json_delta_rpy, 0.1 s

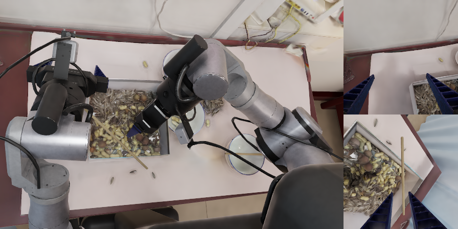R 271 83 163, -34 36 -87, -62 61 50, 32. L 435 229 204, 79 -11 -61, -13 -99 1, 103. Camera 150 201 862, 22 -30 -93, -7 -95 29

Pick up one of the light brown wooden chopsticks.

{"right": {"position": {"x": 0.7, "y": 0.1, "z": -2.2}, "rotation": {"roll": -0.1, "pitch": -0.3, "yaw": 0.0}, "grip": 0.30}}
